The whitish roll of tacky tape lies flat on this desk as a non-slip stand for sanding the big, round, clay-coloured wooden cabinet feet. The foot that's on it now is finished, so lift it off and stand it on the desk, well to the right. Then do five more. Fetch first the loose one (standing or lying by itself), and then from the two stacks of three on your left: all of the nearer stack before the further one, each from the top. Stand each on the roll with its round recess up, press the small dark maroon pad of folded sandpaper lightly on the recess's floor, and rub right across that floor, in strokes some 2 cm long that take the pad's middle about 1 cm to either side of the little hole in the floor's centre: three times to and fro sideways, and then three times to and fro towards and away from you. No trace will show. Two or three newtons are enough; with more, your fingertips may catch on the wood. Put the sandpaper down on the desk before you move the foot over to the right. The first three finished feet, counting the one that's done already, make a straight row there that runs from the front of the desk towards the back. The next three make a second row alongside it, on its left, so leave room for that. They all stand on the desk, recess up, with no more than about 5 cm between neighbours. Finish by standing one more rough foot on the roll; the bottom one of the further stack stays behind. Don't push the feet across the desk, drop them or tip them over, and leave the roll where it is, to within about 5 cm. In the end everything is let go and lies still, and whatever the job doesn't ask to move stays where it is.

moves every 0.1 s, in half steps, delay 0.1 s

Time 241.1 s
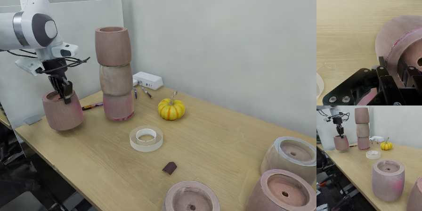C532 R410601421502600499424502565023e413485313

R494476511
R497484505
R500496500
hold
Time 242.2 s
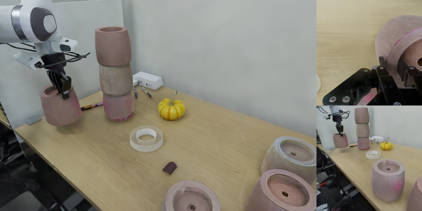C532 R409597423500600499424500565023e413485313

R576492458502498498490
R587486450
R593482445
R591482445
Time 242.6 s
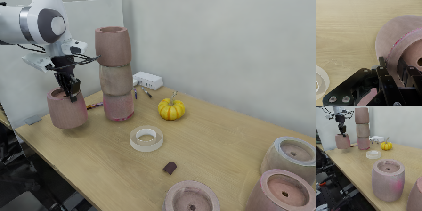C532 R419598418499600498423500564023e413484309

R589482444505498497490
R588486446
R588486448
R589488450
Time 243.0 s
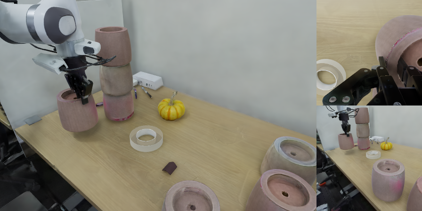C532 R432596410499600499422500563023e412483303

R591488455502498498490
R591488461
R593488465
R594486470
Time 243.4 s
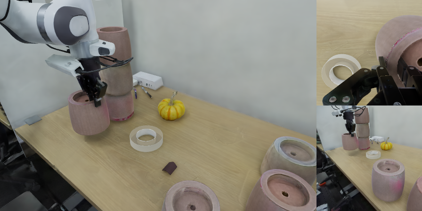C532 R445594404499600499422500562023e412483299

R595486474
R598486481500498498490
R600484487
R603484496
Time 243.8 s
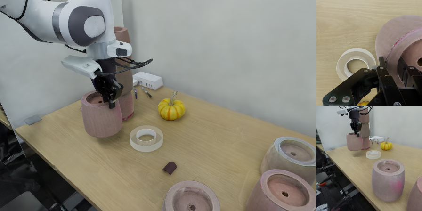C532 R457594401499600500422499562023e414482299

R606486503
R608490509496496497490
R612496512495496497490
R615502515495496497490
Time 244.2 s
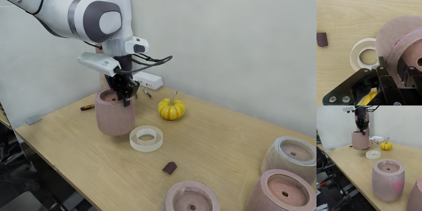C532 R472590399499600503421497561023e416483299

R618506513495498497490
R616514513493498496490
R612518510493498496490
R586518509493496496490
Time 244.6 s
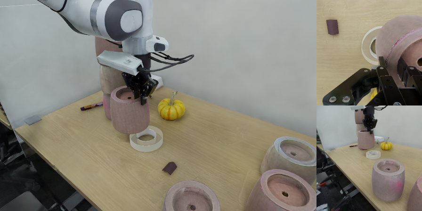C532 R484589400499600504421497561023e421483303

R572532508491496496490
R560540508491496496490
R548538505493498496490
R540542504493498496490
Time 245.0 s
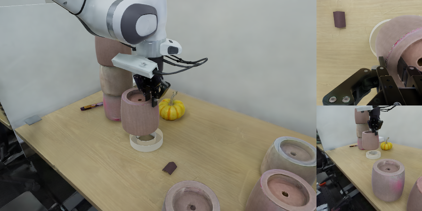C532 R493592400498600503420496560023e426485308

R534540505495498495490
R529540506495498493490
R527532505495498493490
R525532505495498493490
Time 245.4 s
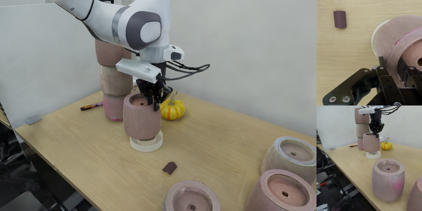C532 R495596400497600502420496560023e428486311

R524532503495498493490
R524532503495498493490
R524530503495498493490
R522532500495498493490
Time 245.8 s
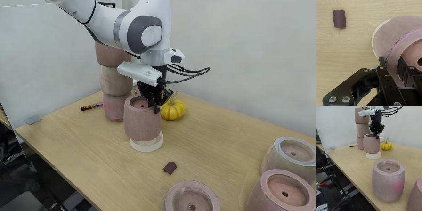C532 R495599401496600501420496560023e429487312

R522532500497498493490
R522528500498498491490
R520524500497498493490
R519520498495498493490
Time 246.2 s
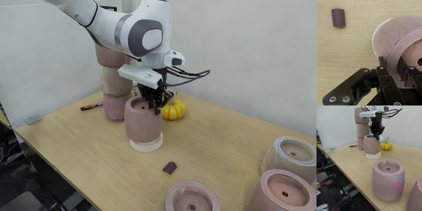C532 R495601401497600502420496560023e430487313

R519518498495498493490
R519516498495498493490
R519516498495498493490
R517516497497498493490
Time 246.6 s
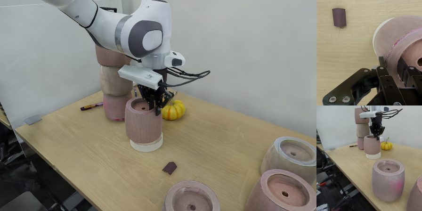C532 R496601401498600501420497559023e430487313

R512512500
R506506501
hold
hold
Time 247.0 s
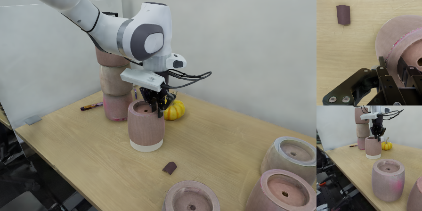C532 R498603401500600500419500558023e431488314

hold
hold
hold
R500498500500502500540
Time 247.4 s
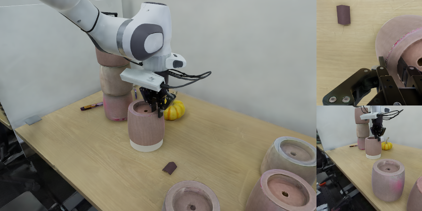C532 R498603401500600500419500559023e431488314

R500498500500502500540
R500498500500502500540
R497502495498500502536
R492490490497500504524
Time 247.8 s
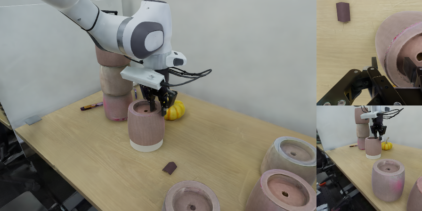C532 R499602402501600501420500560051e431488314

R490476488497498504510
R494452480
R497432475495498503500
R506440450495498505500
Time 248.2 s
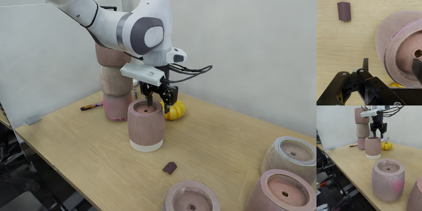C532 R499599402501600502420500560068e430487313

R514456427495498505500
R522484411495496505500
R524506399495494505500
R521524396495494507500
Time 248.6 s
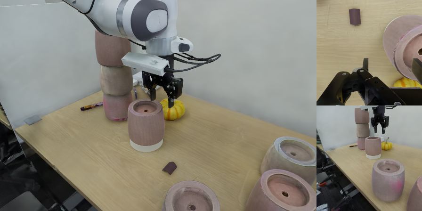C532 R502590395501600501421501562068e427485308

R516534397495494507500
R512548407495492505500
R511558414497492505500
R507574432497492504500
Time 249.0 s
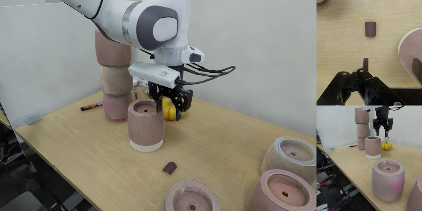C532 R507593381499600498422501562068e427485305

R505586444499492504500
R502596460500492502500
R502604472497492504500
R501612484497492504500
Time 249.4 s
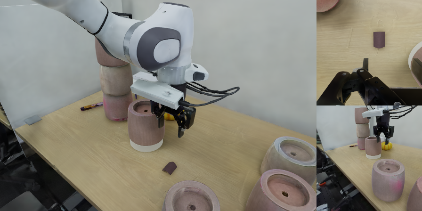C532 R508603374498600497421500562068e428485305

R504616491497492505500
R505618493497492504500
R505616495497494505500
R503588495497494504500
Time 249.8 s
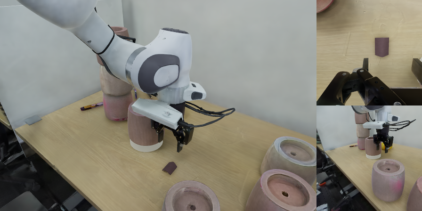C532 R508617373498600496421501561068e433487309

R503580495497494504500
R503570495499494504500
R501566494499494504500
R501556494499494504500
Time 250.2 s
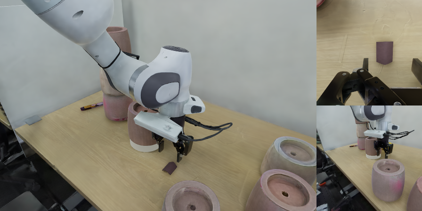C532 R508626373497600495421501561068e438489314

R501554494499494504500
R501548496499494504500
R501546496499494504500
R501544496500494502500
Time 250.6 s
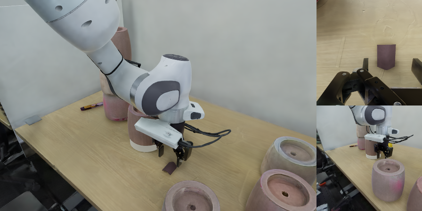C532 R508631372497600495421501561068e441491316

R500542498500494502500
R500542498500494502500
R501542496499494504500
R499540496499494504500
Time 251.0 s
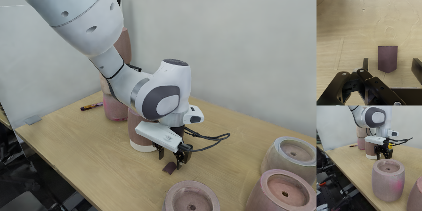C532 R508634372497600495421501561068e442492318

R500534498499494504500
R500528498502494502500
R502522498
R500520498
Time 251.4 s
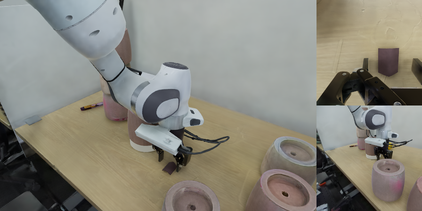C532 R508636372497600494421501561068e443493319

R498520498
R498520498
R498520498
R500516498
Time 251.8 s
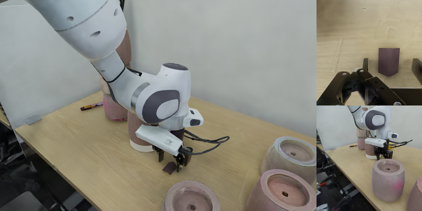C532 R508637372497600494420501559068e443494319

R500510498
hold
R499496504
R499494506
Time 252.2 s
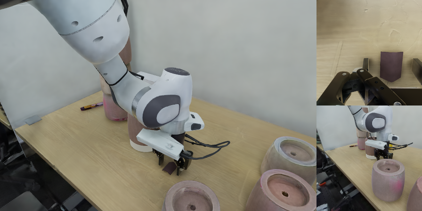C532 R508640371496600495419500559068e445494320

R499494506
R500496502
hold
R499498496
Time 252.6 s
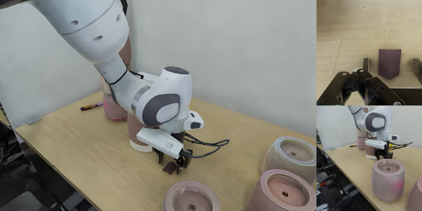C532 R508639372496600495419500559068e444494320

R498498498
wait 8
R498498500498502502484
R498500500498502502484
R498504500498502500476
R500506500500502500490
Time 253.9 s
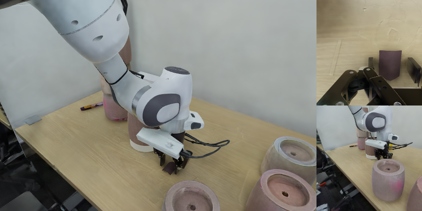C532 R508639372495600495419500559054e444494320

R500506500500502500488
R500506500
R500506500500502500492
R500510500
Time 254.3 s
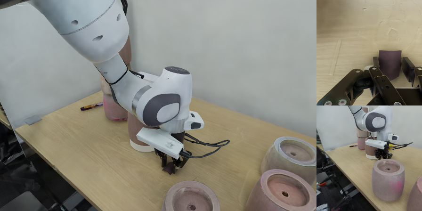C532 R508639372495600494419500559040e444494320

R500510500500502500490
R500514500500502500494
R500514500500502500465
R500516500500502500469
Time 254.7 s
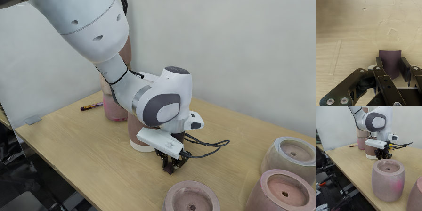C532 R508639372495600494419500559031e444494320

R500516500500502500469
R500520500500502500469
R500520500
R500520500
R500520500
R500520500
R500500500
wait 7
R500482500
R500462500
R500434500502498498490
R500406500
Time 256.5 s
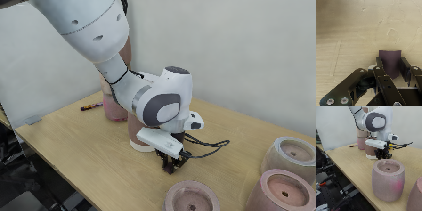C532 R508639372495600495420499560031e444495320

R498384498505498497490
R497374495
R495372493505498497490
R496376489503498495490
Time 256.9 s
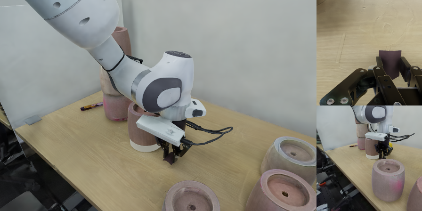C532 R509627374496600496420499560031e439490315

R494382491503498495490
R493386493503498495490
R487390502
R484392511503498495490
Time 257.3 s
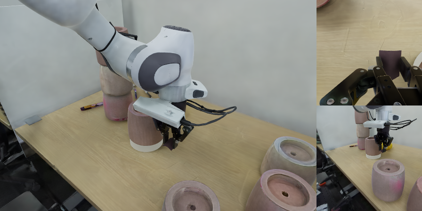C532 R508613374497600499420499560031e432486308

R476400528
R467408542503498495490
R460422555
R457434563501498494490
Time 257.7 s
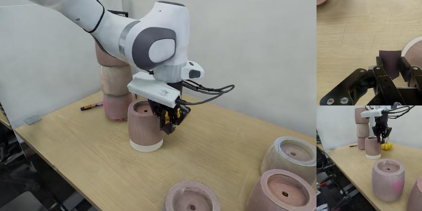C532 R505600379499600501420498559031e426484304

R454446568
R453456570501500494490
R455462571
R457466571501500494490
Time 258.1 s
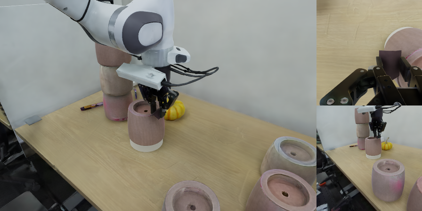C532 R497594390500600503420498559031e424484304

R459472571501498494490
R461478574501498494490
R467498573501498494490
R474512568
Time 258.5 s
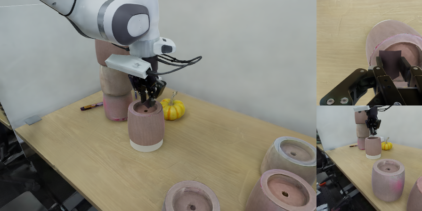C532 R489591401501600505419498559031e423484305

R489518553499498494490
R505528536499498494490
R516532522500498492490
R520532512500500492490
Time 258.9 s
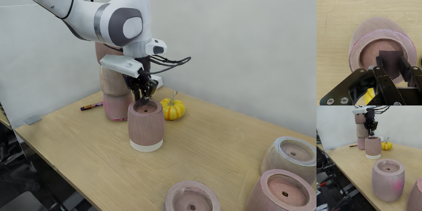C532 R484593407501600506419497559031e424485309

R519524508500500492490
R517520505500498492490
R516516503500498492490
R514516501500498492490
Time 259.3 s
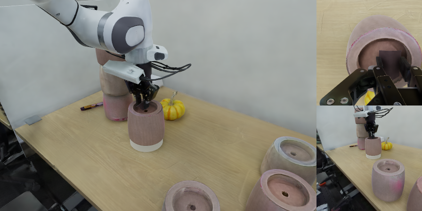C532 R485598409500600506420497560031e426486312

R514516501500498492490
R513512498500498492490
R513512498500498492490
R513512498500498492490
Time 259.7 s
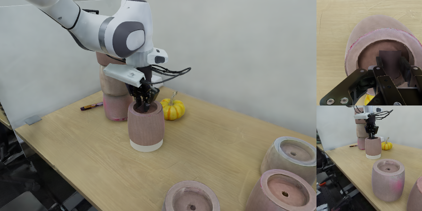C532 R485601409500600506420497560031e427486313

R514508501500498492490
R514504501500496492490
R514500501500496492490
R514498501500496492490
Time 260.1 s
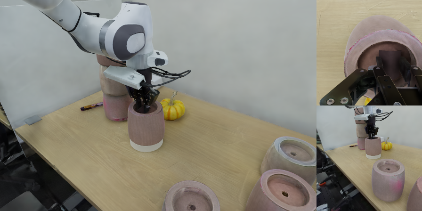C532 R485603409500600506420497560031e427487313

R514498501500496492490
R514498501500496492490
R512498500500498492490
R506498499
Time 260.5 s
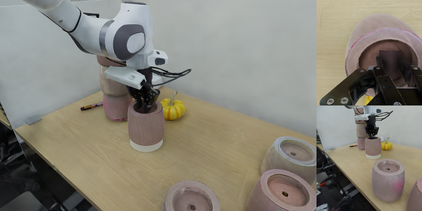C532 R486603409502600506419498559031e427487313

R502500498
hold
hold
hold
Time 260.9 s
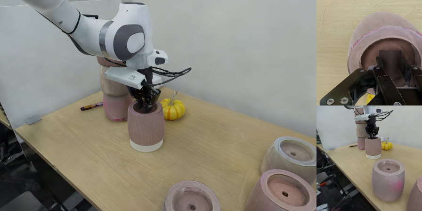C532 R487603409504600505419500559031e427487313

hold
R500500498
R500504498
R500508498
R500510498
R500512500
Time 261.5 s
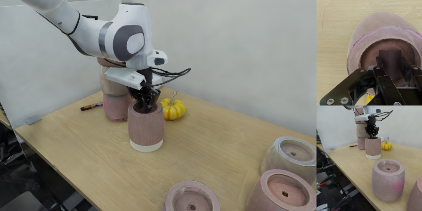C532 R486603409504600506419500559031e427487313

R496512501
R493512503
R485512505
R476510509
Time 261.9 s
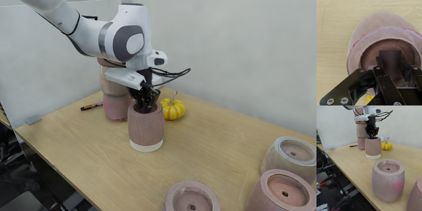C532 R486603409505600506419500559031e427487313

R471510511
R469510512
R477508504
R486508497
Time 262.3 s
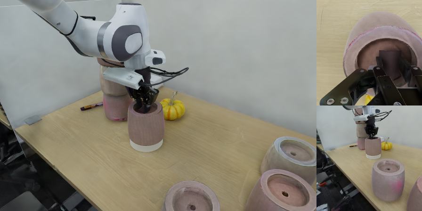C532 R485603410505600506419501559031e427487314

R505508485
R520508473
R532508463
R543508456
R546506452
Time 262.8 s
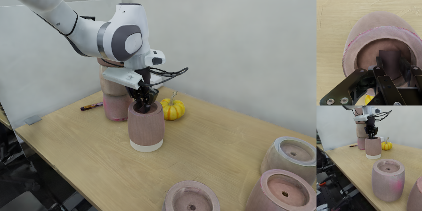C532 R486603410505600506420501560031e427487314

R542506453
R523504466
R507504477499494504490
R487504491499494504490
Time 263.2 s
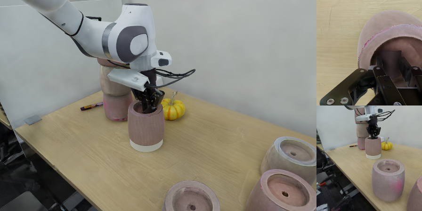C532 R490603407506600506421501561031e428487313

R473504501499494504490
R461504511499494504490
R449504518499496504490
R449502520
R451502519
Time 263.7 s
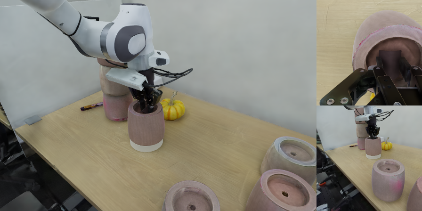C532 R488603409506600506420501559031e427487313

R468502508
R484500497
R505500483
R522502472
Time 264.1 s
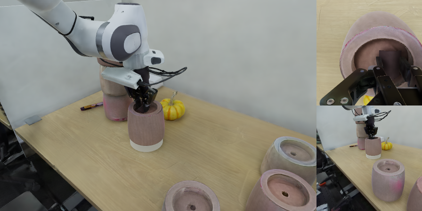C532 R484603411505600506419501559031e427487314

R534504462
R546504454
R544504454
R537504456
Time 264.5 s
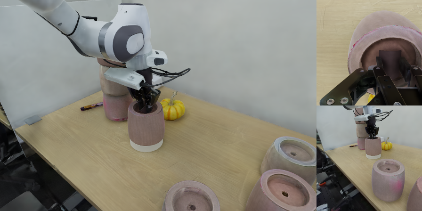C532 R488603409506600506420501561031e427487313

R520504469499494504490
R504504478499494504490
R487504491499494504490
R473504501499494504490
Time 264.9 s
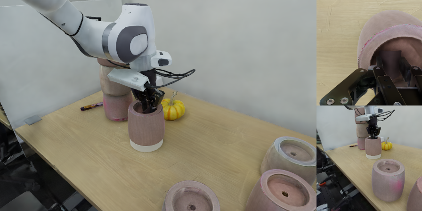C532 R490603407506600506421501561031e428487313

R461504511499494504490
R449504520499496504490
R449502520
R451502519
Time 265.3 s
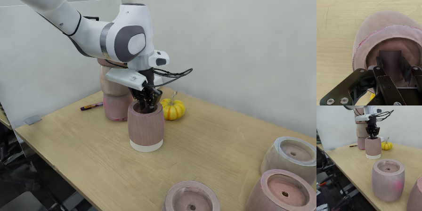C532 R488603409506600506420501559031e427487313

R470502508
R486502497
R507502483
R522502472
